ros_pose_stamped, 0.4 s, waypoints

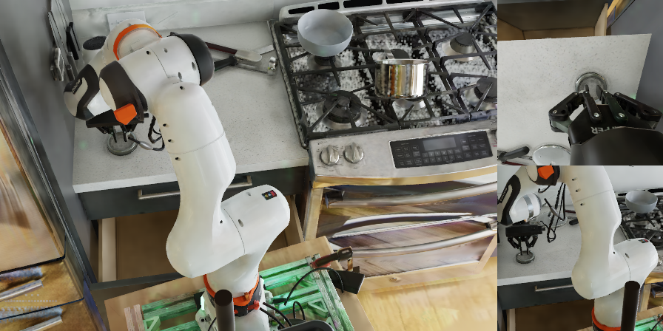R 596 156 43, -3 -1 -100, 21 98 -2, 24. Camera -626 161 1381, 59 -19 -78, -30 -95 0
pose: {position: {x: 0.5964, y: 0.1555, z: 0.0428}, orientation: {x: -0.106, y: -0.994, z: 0.006, w: 0.015}}
gripper: {position: 0.0243}

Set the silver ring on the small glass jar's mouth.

pose: {position: {x: 0.6038, y: 0.1534, z: 0.0216}, orientation: {x: -0.106, y: -0.994, z: 0.001, w: 0.002}}
gripper: {position: 0.0236}
